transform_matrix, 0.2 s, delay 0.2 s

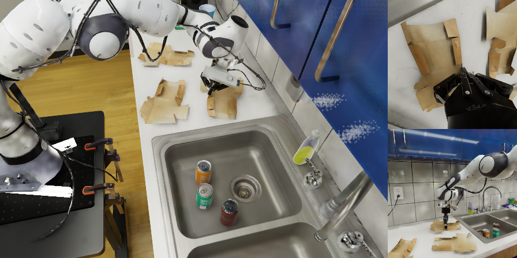R 666 237 30, -22 12 -97, -87 43 25, 2. Camera 407 -573 789, 14 62 -77, 97 -22 0
matrix: -0.447 -0.867 -0.221 0.666 -0.894 0.432 0.116 0.237 -0.005 0.250 -0.968 0.030; gripper: 0.002

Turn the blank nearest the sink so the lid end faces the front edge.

matrix: -0.652 -0.732 -0.196 0.668 -0.758 0.630 0.167 0.250 0.001 0.258 -0.966 0.032; gripper: 0.000
